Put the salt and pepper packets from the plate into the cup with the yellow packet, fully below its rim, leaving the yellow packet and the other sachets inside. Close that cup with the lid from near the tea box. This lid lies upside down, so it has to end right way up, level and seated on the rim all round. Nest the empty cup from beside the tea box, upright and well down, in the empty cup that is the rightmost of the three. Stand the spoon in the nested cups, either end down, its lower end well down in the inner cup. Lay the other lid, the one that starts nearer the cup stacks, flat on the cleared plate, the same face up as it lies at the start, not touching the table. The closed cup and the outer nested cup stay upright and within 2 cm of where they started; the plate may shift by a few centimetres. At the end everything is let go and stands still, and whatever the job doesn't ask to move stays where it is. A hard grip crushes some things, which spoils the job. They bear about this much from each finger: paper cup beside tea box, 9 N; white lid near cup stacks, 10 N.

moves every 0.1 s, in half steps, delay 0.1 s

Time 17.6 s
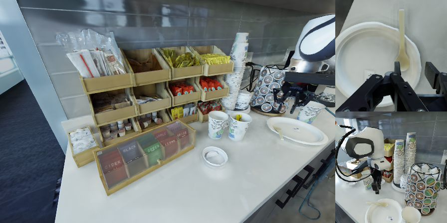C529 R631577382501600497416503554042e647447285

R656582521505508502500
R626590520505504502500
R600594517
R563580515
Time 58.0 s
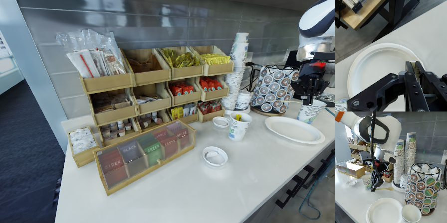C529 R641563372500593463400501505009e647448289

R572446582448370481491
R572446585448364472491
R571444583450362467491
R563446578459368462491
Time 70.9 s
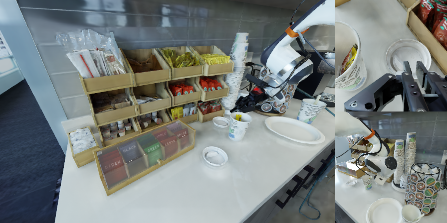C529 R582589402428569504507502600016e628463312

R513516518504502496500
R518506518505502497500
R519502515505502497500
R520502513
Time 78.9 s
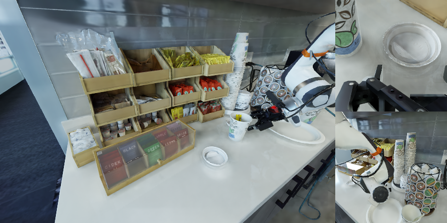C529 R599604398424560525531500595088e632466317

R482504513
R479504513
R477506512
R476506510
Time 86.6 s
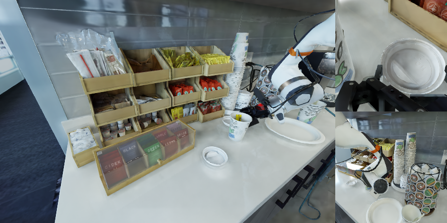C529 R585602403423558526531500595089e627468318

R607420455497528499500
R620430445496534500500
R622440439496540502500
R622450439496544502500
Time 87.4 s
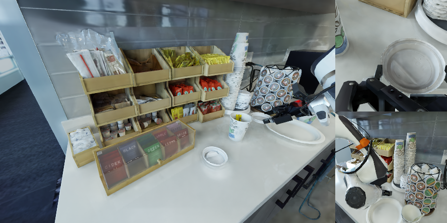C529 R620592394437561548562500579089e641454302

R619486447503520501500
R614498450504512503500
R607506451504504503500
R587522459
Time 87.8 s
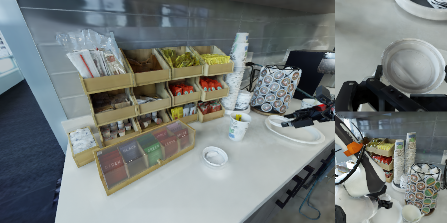C529 R636593388444562555570500572089e647452299

R566536467
R536540478
R515540486
R504532494
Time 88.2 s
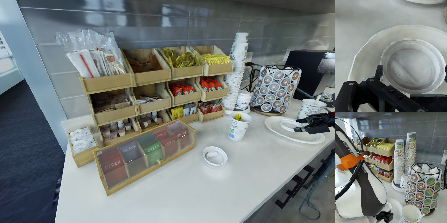C529 R649597383444560557571499570089e650453302

R502522504
R504510509
R504502512
R504496512
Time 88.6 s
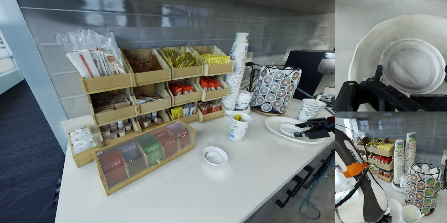C529 R649602380443561555569500572089e649456307

R504492512
R503492510
R503492510
R502492508
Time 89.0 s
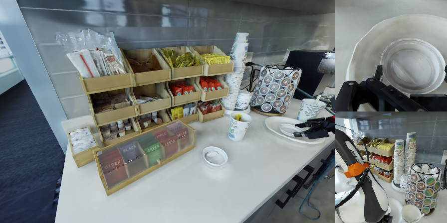C529 R649602381443561555569500572089e649456308

R503494505
R501496502
hold
hold
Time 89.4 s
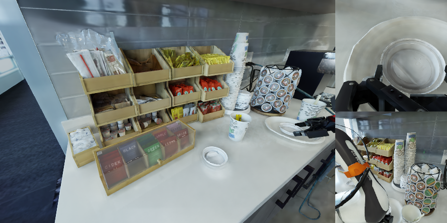C529 R649602382443560556569500572089e649456307

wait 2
R499500498493500495500
R501500497487500487500
R503502496478500478500
R498498496471500472500
R496494496467500470500
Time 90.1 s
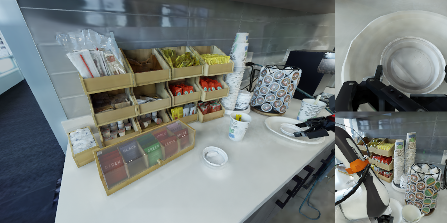C529 R650603382446565554570499572089e648456307

R497492495467500470500
R499492494467502470500
R504494494467502470500
R506492495468502467500
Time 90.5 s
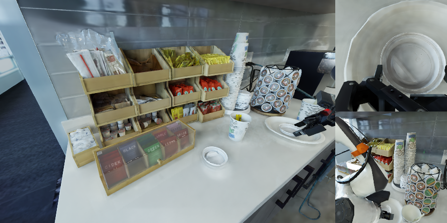C529 R650603381456579542569500573089e646453302

R506490495468502467500
R505480497478504473500
R505472497486504480500
R507460496492504488500
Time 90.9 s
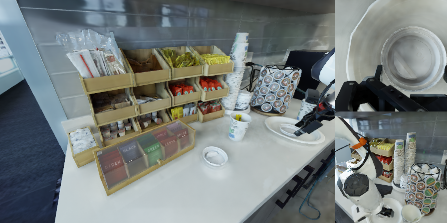C529 R651603380470592526568501573088e643452299

R509452491497504495500
R504434482
R496420478
R483394470
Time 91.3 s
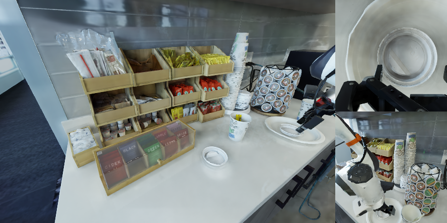C529 R653598380474594524569500573088e646450294

R474372466
R469368464504504504500
R471370463505504506500
R474398466504504507500
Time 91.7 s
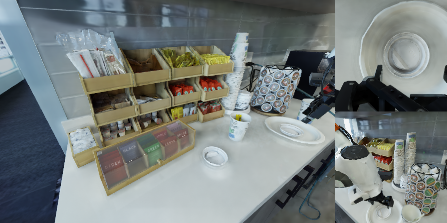C529 R651583378476594523568499573088e654446278

R480426470503504505500
R486458476
R490482480
R492494484
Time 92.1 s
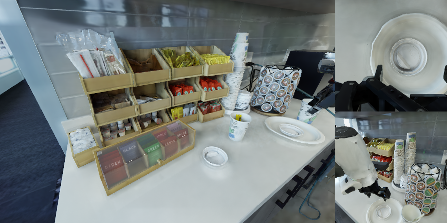C529 R649572376474593526569499572088e659445264

R494498487
R493496490
R494496492
R494496492
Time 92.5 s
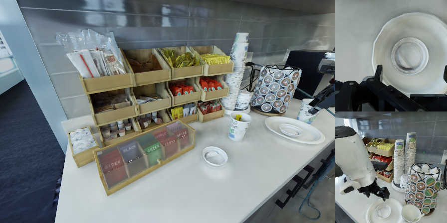C529 R649572375475593525570499572088e660445263

R495496494
R496496496
R496496497
R499498498
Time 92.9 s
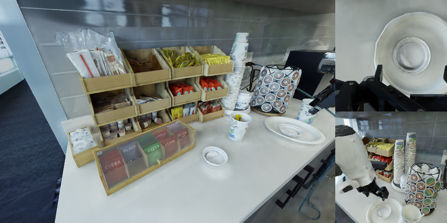C529 R649572374474593525570500572088e660445262

hold
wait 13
R488502495501494502500
R474502488501490502500
R443502470505458506500
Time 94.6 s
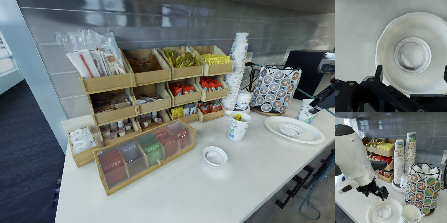C529 R648572374474593525570500572088e660446261

R414502458508430512500
R393500446511398521500
R385496444513378530500
R384494446512380537500
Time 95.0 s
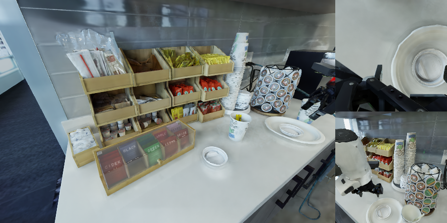C529 R637574367463592514539502592088e663446262

R386494456508390538500
R384502460507424537500
R380512461504454534500
R371524457502484535500
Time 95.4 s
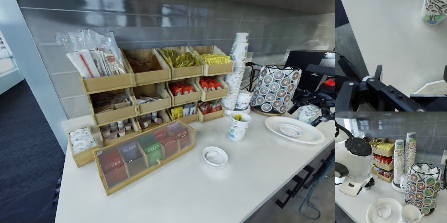C529 R623573357445584494492502600088e667446266

R363530450498502537500
R363540445499516538500
R368548445499526538500
R372558450502532535500
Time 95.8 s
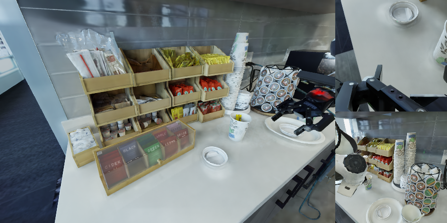C529 R601575349429570490487502599088e664446272

R377566456503534532500
R390574468504530522500
R402578478506526517500
R416582493506520508500
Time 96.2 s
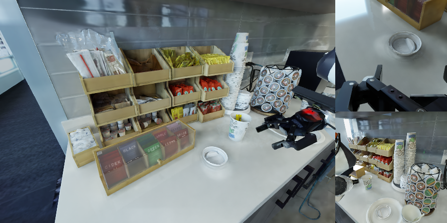C529 R577581340414550503505502600088e652446281

R424586500506516504500
R430586508504512500500
R431586514505508497500
R434590524504504496500
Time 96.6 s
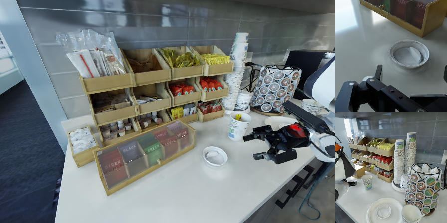C529 R564589338411543512514502599088e632450287

R436594532505502493500
R452586533504500491500
R466576530504500491500
R481556521503500492500
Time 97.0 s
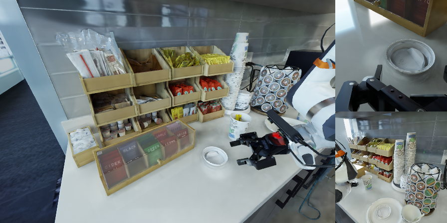C529 R555597341410542513515502599088e616457291

R494540514501502493500
R498526510502504495500
R501518506500504496500
R502516504
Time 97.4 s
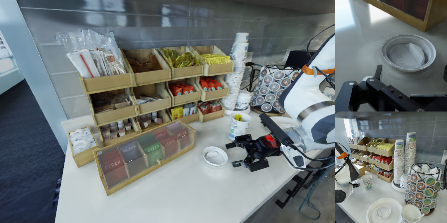C529 R554601343411543512514501599088e610461293

R501516502
R501516502
R500514500
R500510500
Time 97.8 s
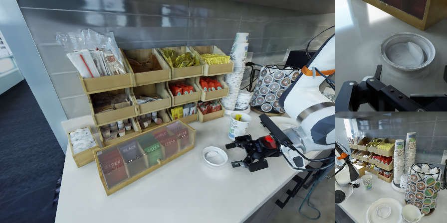C529 R554602343411544513515501599088e610461293

R501506502
hold
hold
hold
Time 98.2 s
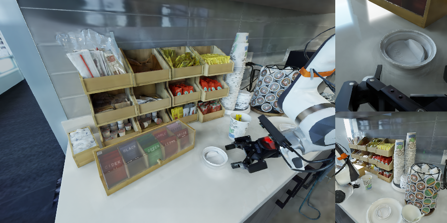C529 R554604343412545514516501599088e608462293

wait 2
R496498500
R491498500
R487498500
R483498502
R482500500
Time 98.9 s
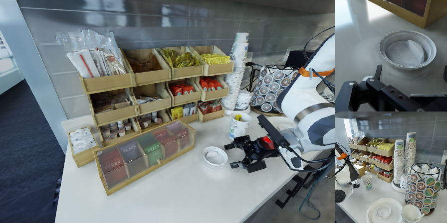C529 R553603343412545514515500599088e608462293

R483500502
R483502502
R484502504
R484502504
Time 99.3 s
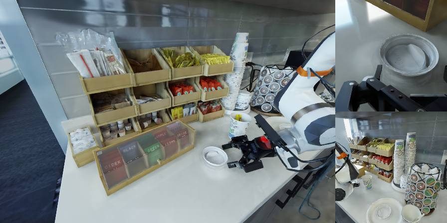C529 R550603343412545514515500599088e608462292

R484504504
R484506504
R481506503
R481506503
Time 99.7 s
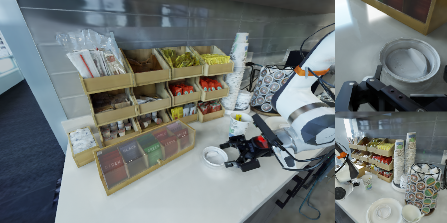C529 R548603344412545514515500599088e607462292

R484504504
R484502504
R485500505
R485498505
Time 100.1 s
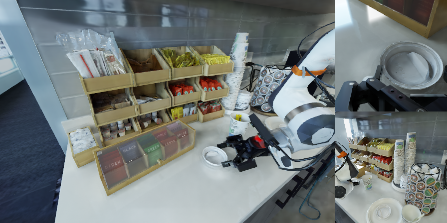C529 R545603344412545514515500599088e607462291

R486498503
R490498503
R494500501
hold
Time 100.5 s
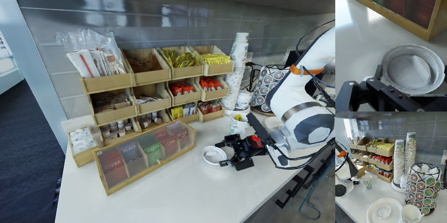C529 R543602344412545514515500599088e606462291

hold
hold
R500500500500502500460
R500500500500502500460
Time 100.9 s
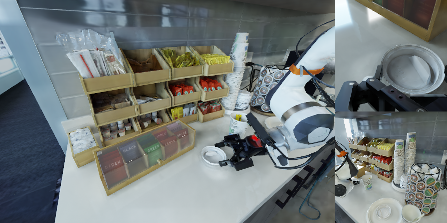C529 R543602345412545514515500599088e606462291

R500500500500500500460
R502500499500500500460
R502500499500500500460
hold
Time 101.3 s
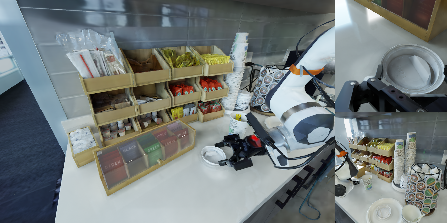C529 R543602345412545514516500599087e607462291

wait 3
R500484500502498499490
R500468500
R501450493527484496490
R499434485548468494490
R502430477574454492490
R508432471587444490490
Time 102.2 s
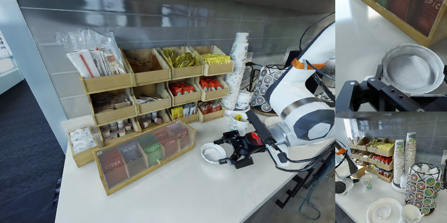C529 R542599345412546514511491599087e609460290

R514442466604434488490
R515448463616426487490
R515454463619424488490
R513460464617426488490
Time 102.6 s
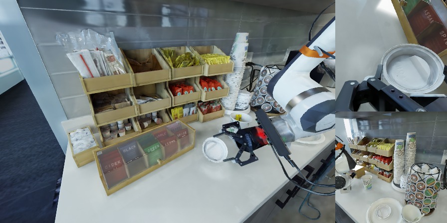C529 R542592342412547509480446582087e615456286

R513466467615426489490
R513470467616424491490
R512476470621420491490
R513482471623416492490
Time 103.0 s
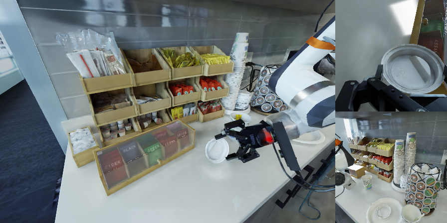C529 R542589338413550504452414518087e620453284

R512486474626412493490
R510492475629408494490
R509496478629406494490
R508498480629406494490
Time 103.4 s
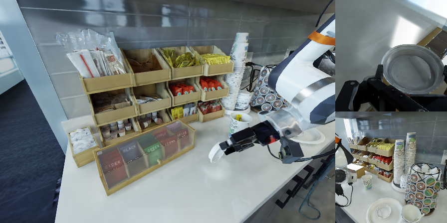C529 R543588335415553499456429445087e622452283

R506500486619412496490
R504500489610420496490
R502504495588436496490
R501506497568450497490
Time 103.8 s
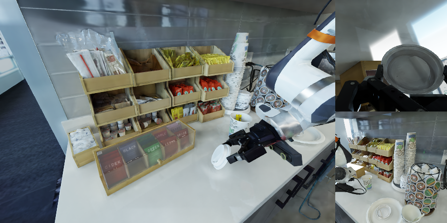C529 R544590333418557496484471406087e623451283

R499514498543466501490
R501524502527478500490
R507530505516488501490
R512532505510492502490
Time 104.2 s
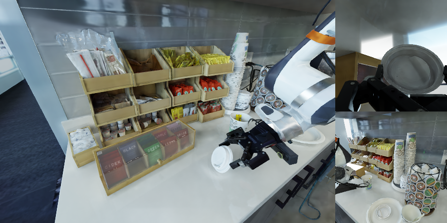C529 R544592332420560496502496400087e622452282

R515528508508494503490
R521526510506494504490
R530532510505496502490
R536540509505496502490
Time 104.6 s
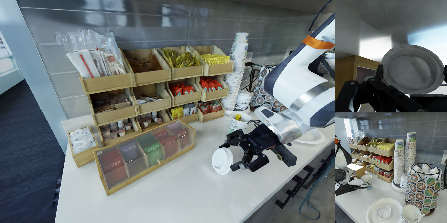C529 R545594332419559495504497400087e619453283

R541548506506496499490e451524504
R546558506507496496490e444528504
R545562505506498495490
R537562502506496495490
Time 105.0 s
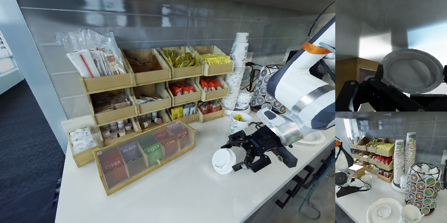C529 R547596332418557495504497400087e617454284

R526550498506496495490
R519538497506494495490
R513526498505494497490
R508518498506494499490
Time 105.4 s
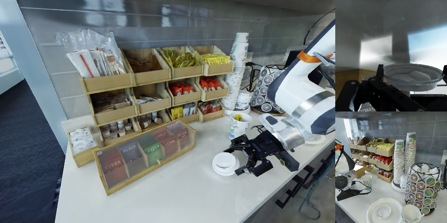C529 R551601333419559496503498400086e612456284

R506514499506494499490
R506514499506494499490
R506514499504496498490
R504512500
